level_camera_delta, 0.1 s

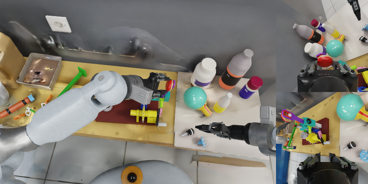R 235 799 260, -68 66 31, 68 73 -5, 25. L 116 726 408, 66 64 39, -24 67 -70, 44. Camera 991, 0 89 46, 100 0 0

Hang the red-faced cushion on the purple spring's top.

R500500500500500500499 L499502501500499500456
